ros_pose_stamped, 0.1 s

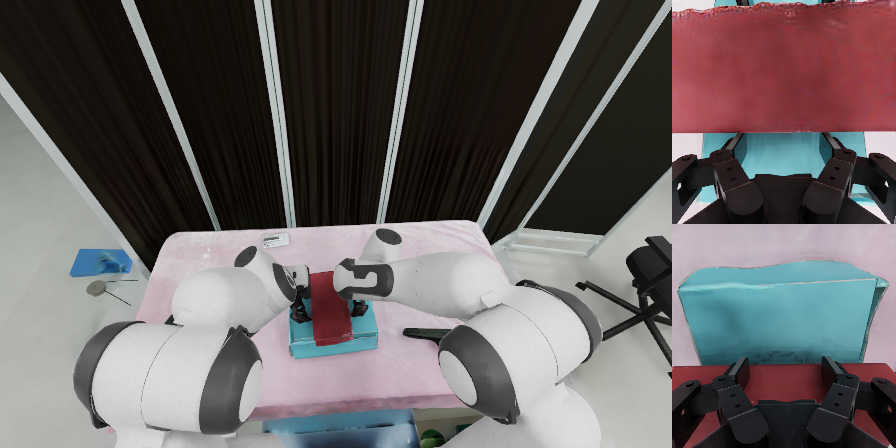R 446 -35 142, -4 24 -97, -100 -7 3, 68. L 437 109 142, 5 -41 -91, -100 -9 -1, 68. Camera -57 38 1090, 66 -2 -75, -3 -100 0
right_pose: {position: {x: 0.4459, y: -0.0353, z: 0.1423}, orientation: {x: -0.725, y: 0.678, z: 0.100, w: 0.074}}
right_gripper: {position: 0.0678}
left_pose: {position: {x: 0.4368, y: 0.1087, z: 0.1419}, orientation: {x: 0.720, y: -0.662, z: 0.159, w: 0.138}}
left_gripper: {position: 0.0681}

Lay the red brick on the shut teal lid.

right_pose: {position: {x: 0.4395, y: -0.0246, z: 0.1391}, orientation: {x: -0.725, y: 0.676, z: 0.099, w: 0.087}}
left_pose: {position: {x: 0.4313, y: 0.0994, z: 0.1384}, orientation: {x: 0.716, y: -0.663, z: 0.161, w: 0.147}}
